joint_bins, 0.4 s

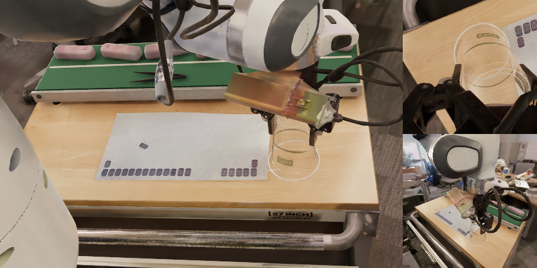R joints -4 1 -16 -143 2 144 -2, 434 -162 94, 0 0 -100, 33 94 0, 66. Camera -120 -195 697, 66 22 -72, 15 -98 -16

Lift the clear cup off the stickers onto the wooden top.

119 139 118 141 134 126 161 193
